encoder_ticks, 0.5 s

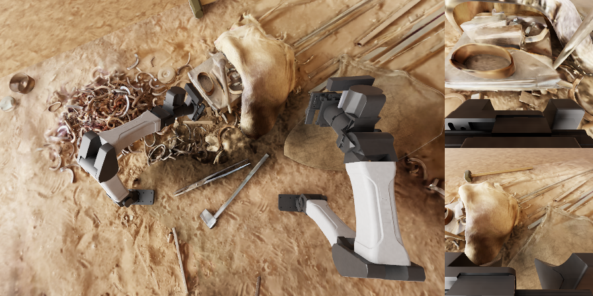R joints 1 71 71 -42 0 -1, 330 -382 209, 73 1 -69, 2 -100 1, 74. L joints -34 123 81 -5 13 14, 419 74 1, 43 -56 -71, -79 -61 0, 40. Camera 119 -126 794, 15 11 -98, 2 -99 -11
2056,2860,2851,1566,2045,2038,74,1666,3447,2974,1991,2199,2202,40

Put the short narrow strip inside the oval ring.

2056,2860,2851,1566,2045,2038,74,1668,3448,2963,1985,2207,2208,0
